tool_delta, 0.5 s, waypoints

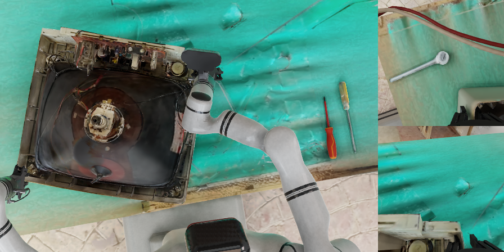R 162 1340 279, 18 86 49, 98 -13 -15, 23. L -359 1354 -44, 4 99 11, 14 -12 98, 19. Camera 1449, 8 99 8, 100 -8 0

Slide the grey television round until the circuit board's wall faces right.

R498531503491497502494 L498522499494500503499
